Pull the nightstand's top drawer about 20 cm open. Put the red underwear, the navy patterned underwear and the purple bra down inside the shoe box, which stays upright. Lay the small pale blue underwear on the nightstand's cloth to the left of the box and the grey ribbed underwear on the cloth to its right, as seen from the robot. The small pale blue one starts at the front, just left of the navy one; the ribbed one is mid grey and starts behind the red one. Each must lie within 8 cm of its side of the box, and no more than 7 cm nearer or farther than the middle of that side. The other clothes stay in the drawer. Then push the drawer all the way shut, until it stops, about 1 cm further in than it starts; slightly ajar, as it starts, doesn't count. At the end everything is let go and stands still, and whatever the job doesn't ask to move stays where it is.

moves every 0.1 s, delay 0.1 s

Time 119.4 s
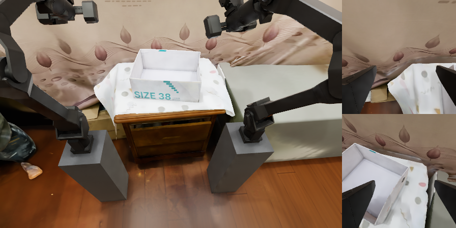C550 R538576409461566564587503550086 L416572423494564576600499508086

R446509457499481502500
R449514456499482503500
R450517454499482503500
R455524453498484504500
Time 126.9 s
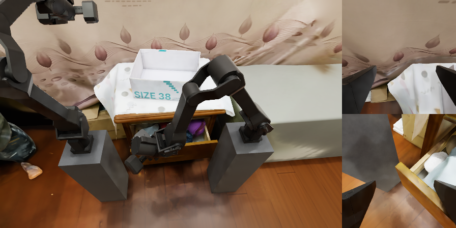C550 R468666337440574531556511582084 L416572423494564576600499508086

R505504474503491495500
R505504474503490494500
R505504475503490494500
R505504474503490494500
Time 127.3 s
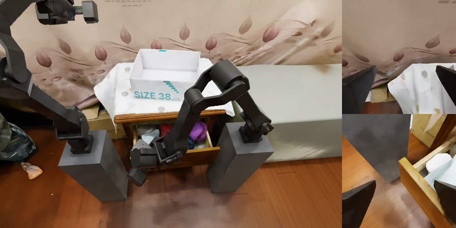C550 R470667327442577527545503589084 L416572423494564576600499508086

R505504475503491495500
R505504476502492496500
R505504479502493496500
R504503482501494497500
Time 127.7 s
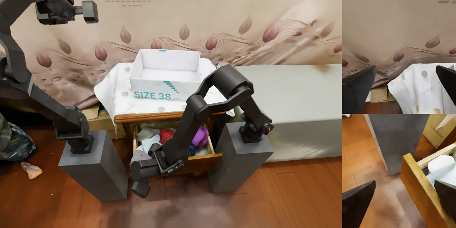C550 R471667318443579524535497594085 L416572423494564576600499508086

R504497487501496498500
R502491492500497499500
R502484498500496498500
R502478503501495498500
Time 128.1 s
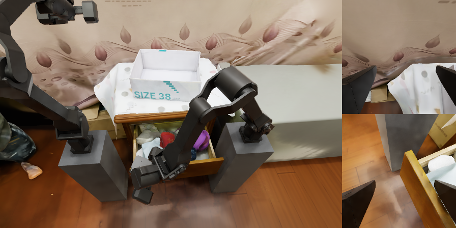C550 R473666314445581521529495596085 L416572423494564576600499508086

R507479508504488494500
R512483513506482491500
R517489517508474486500
R520493520510469484500
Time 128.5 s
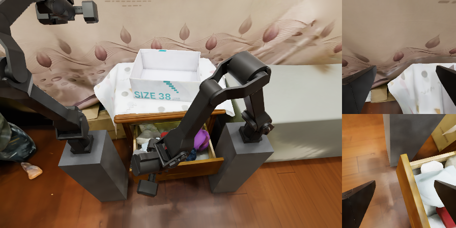C550 R477659317450585515509488599085 L416572423494564576600499508086

R520494521511467484500
R521495521511467483500
R522496521510467483500
R522496521510467483500
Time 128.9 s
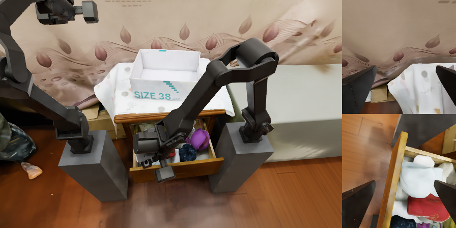C550 R485657325467594508461479590085 L416572423494564576600499508086

R520495522509466485500
R519496523509466485500
R517498527506465487479
R515500528503464488479
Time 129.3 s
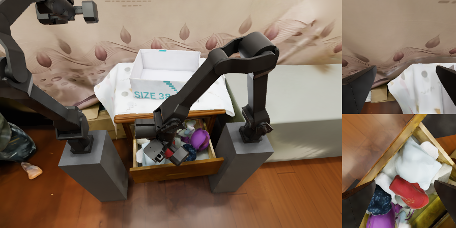C550 R493656335486599507421484559080 L416572423494564576600499508086

R513502530501463490490
R512502530500462490509
R510503527499467491500
R509502524499471492500
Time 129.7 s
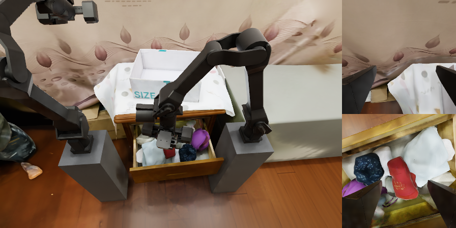C550 R498656346499600503401499512065 L416572423494564576600499508086

R506501516499480495500
R503500510499487497500
R501500504500494499500
hold
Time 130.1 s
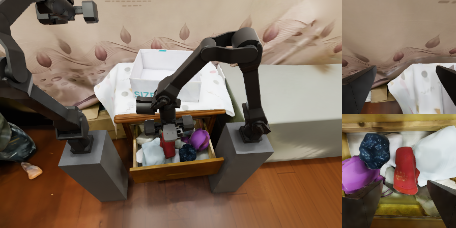C550 R501657352506600501401506487064 L416572423494564576600499508086

hold
hold
hold
R498502504
R496505506
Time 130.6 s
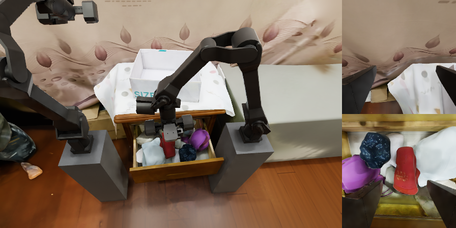C550 R501657352506600501401506486064 L416572423494564576600499508086

R494515509501501501500
R493524509
R495533507
R496537504
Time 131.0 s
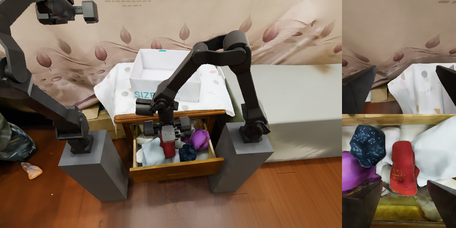C550 R499664355505600501401505487064 L416572423494564576600499508086

R499536502
R499531502
R500525500
R500521500
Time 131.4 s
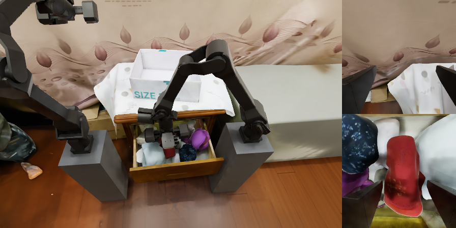C550 R499678356505600501401505487064 L416572423494564576600499508086

R499514500
R499509500
R500504500500500501460
R500501500500500501460
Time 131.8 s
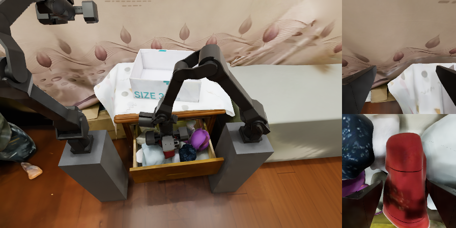C550 R498683356505600501401505487051 L416572423494564576600499508086

R500501500500500500460
R499500500500499500460
R499499501500500500460
R500500500500500500460
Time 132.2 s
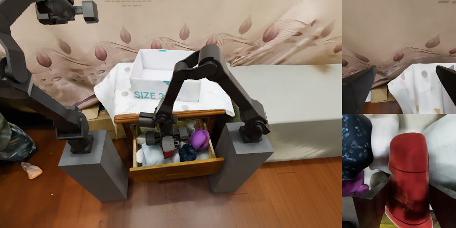C550 R498683356504600501401505486046 L416572423494564576600499508086

hold
hold
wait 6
R500496499
R500492498
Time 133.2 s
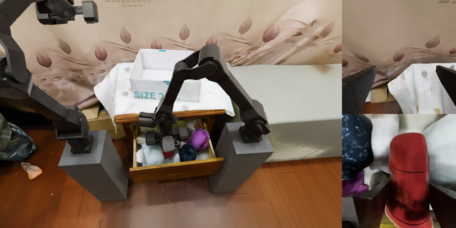C550 R498683356504600501401505486046 L416572423494564576600499508086

R501481494
R502471490
R506458484
R507450479
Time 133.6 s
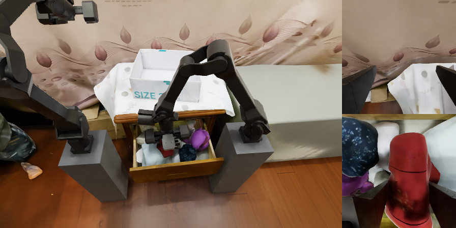C550 R499674353504600502401504486046 L416572423494564576600499508086

R510443474
R512440471
R513437479500505501490
R513436488501510502490 L501501499
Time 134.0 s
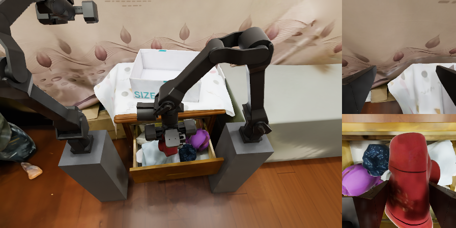C550 R503651343504600502401504487046 L416572423494564576600499508086

R511434503501516504490 L507508491497500500500
R510433512501519505490 L512513483495500500500
R510435521501522505490 L520522471493500499500
R508436524501523505490 L526530462490499499500
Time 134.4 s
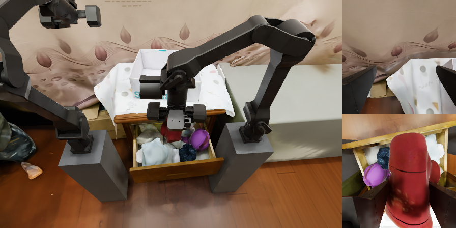C550 R506625345499600503400499509046 L419575418494568573600500508086

R502445534501525506490 L531536456488499499500
R497454543502526507490 L532537454488499500500
R490466554502528507490 L532535452488499500500
R485473561501529506490 L531535450487499499500
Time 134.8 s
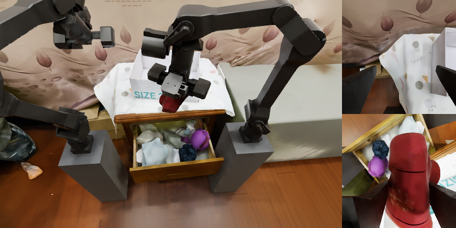C550 R505604360492599507410490543046 L432588401494578562600501509086

R483480565501530507490 L528530446485499499500
R482483565502531507490 L526525443484499499500
R482491564502534508490 L523519440483499499500
R481496563502536509490 L522517438482499499500
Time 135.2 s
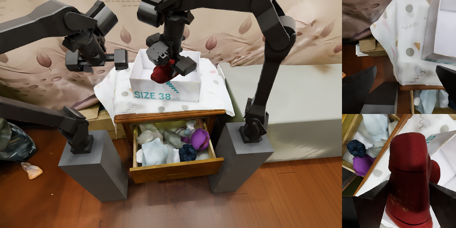C550 R497597385488598514437482575046 L444599379494589545600501510086

R481502562502538509490 L528519446484499499500
R481504563502538509490 L535521454486499499500
R483515558502533507490 L545525466489499499500
R484524553501528507490 L552527473491500499500
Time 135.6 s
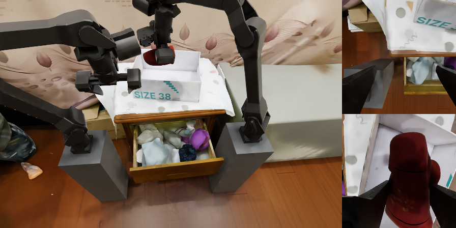C550 R489599410487596524485474595046 L457607359495596527599502511086

R487539541501519504490 L558529478493500500500
R489547532501512503490 L559529480493499500500
R492549520500506501490 L559530481493499499500
R494548514 L559530481493499499500
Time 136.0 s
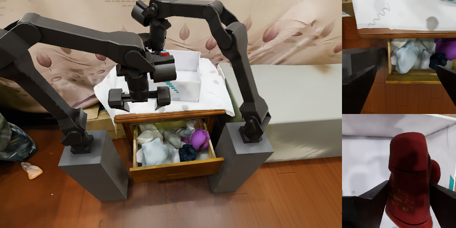C550 R484616425489595529510472596046 L480619351495598517599503512086

R496539509 L557530482494500499500
R496532508 L556531482494500499500
R496521506 L550536487495500500500
R498516506 L544540490495499500500
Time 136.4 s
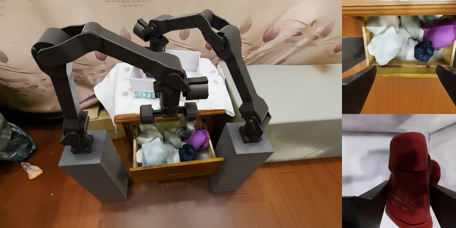C550 R483631428489595529511473595046 L502632345496600509599503512086

R498510504 L534546496496499500500
R499507502 L528550499497500500500
R499503500 L523547501498500500500
L520541502498500499500
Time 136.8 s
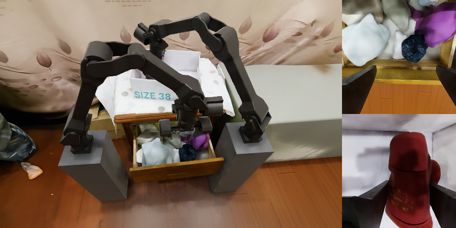C550 R482634430489595529512472595046 L515651344495600504599504513086

L514528501
L509518501
L505507500
L501502500
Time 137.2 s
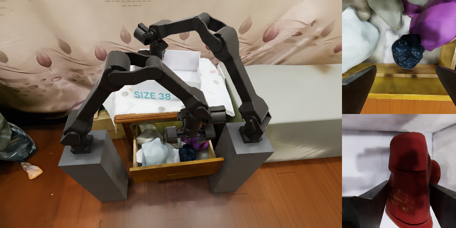C550 R482634430489595529512472595046 L520662345496600502599504513086

hold
hold
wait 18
R500499501501500501517 L502504500
R500501500500500500517 L505508500499500500500
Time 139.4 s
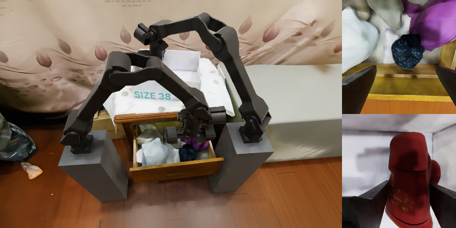C550 R482634430489595529512472595046 L520662345496600502599504513086

R500500500500500500516 L508518499
L508527499498500500500
R500498500 L506534500
R500496500 L504537500
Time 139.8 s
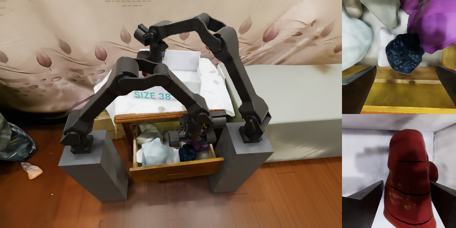C550 R482635430489595529512472595061 L522670344496600501599504513086

R501491497 L502535500
R502486495 L501531500
R504477492 L501524500
R505470489 L501520501
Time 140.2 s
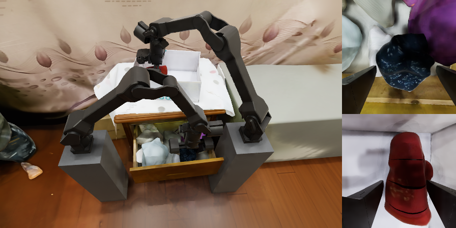C550 R483631428489595529511472595061 L522683344496600500599504513086

R506460486 L501513500
R507456485 L501508500
R507457486 L501504500500500500460
R507461486 L500501501500500500460
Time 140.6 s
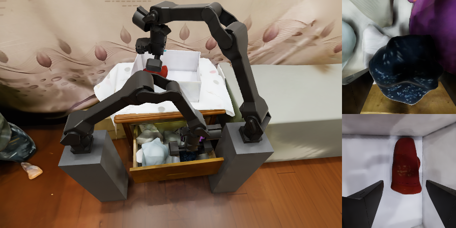C550 R485615423489595529511472596061 L523688344496600500599504513079

R506473491 L501500500500500500460
R503483494 L500501500500500500460
R501493498 L500501500500500500460
R501498499 L499501500500500500460
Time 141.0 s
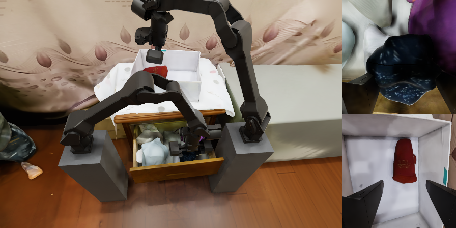C550 R486606420489595529511472595061 L523688344496600500599504513062

hold
hold
hold
hold
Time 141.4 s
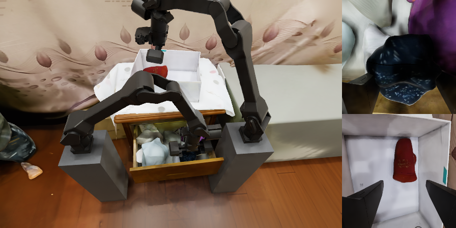C550 R486605420489595529511472595061 L523688344497600500599503513062

R506499498500499499524 L500496500
R513499496500498499524 L500493501
R529498489499495498513 L500482501
R542497484499493497500 L500473502
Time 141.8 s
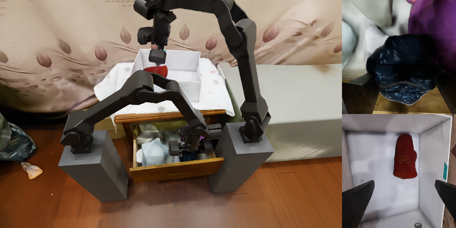C550 R490605419489595529509472596088 L523687344497600500599503513062

R554495479499491496500 L496460501
R561496476499490495500 L492452501
R563496474499489495500 L487443501
R564496474499489495500 L483438500
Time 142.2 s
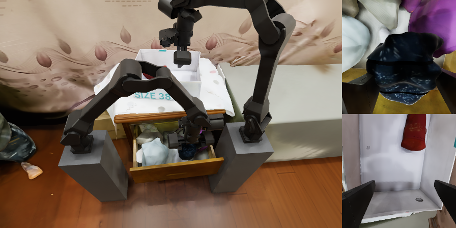C550 R516602410491596525494474596086 L520667345497600500599503513062

R564495475499489495500 L479436499
R564495475499489495500 L478435499
R556496477500490496500 L476435501500501501490
R549497480499491496500 L475435504500502501490
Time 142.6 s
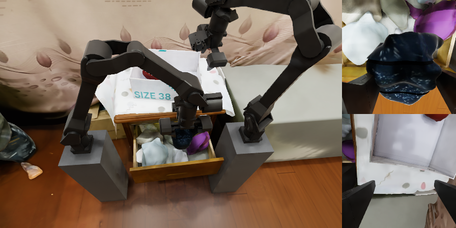C550 R538599402493597523479476595086 L513645344497600500599503512062

R532497487499494497500 L473436507500503502490
R519498492500497499500 L472437509500504503490
R507500496 L471439513500504503490
R502501499 L469442515500504503490
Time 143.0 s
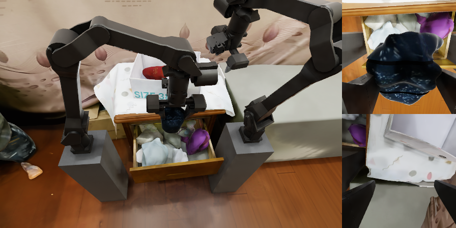C550 R550598397494597521472478593086 L503619347493600499599507508062

L469450526502504499490
L470457536503505495490
R499500498499499500500 L471465547505505493490
R497501497500498499500 L471470553507504493490
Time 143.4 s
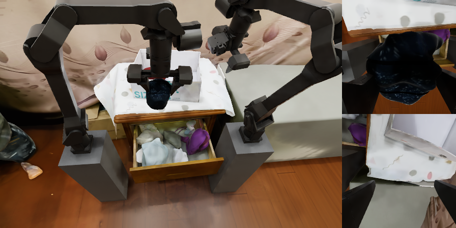C550 R550598397494597522471477593086 L491600358496600502600504502062

R491505486499493497500 L477477558508504495490
R486510476499489494500 L482482560508504498490
R478517462498482491500 L492492562506503500490
R472522453498478489500 L500499564505502502490
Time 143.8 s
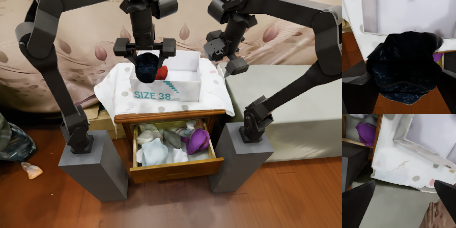C550 R546601390496598520459481589086 L482592381501599511600499497062

R471529449498478489500 L505513557501502505490
R473533449498480490500 L508523549498502507490
R477541451499483491500 L507539532493502509490
R477545453499485493500 L505550520490501511490
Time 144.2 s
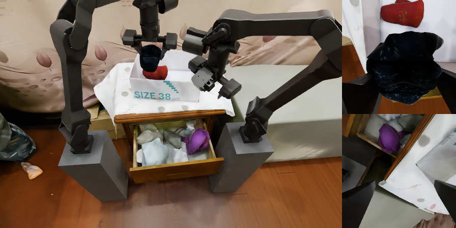C550 R536613369505598518432490573086 L483599403494599510600506494062

R481548456499487493500 L502552509491500509490
R483549459499488494500 L502549505494500506490
R489552468499490495500 L499539502498500503490
R493554476499492496500 L498532501
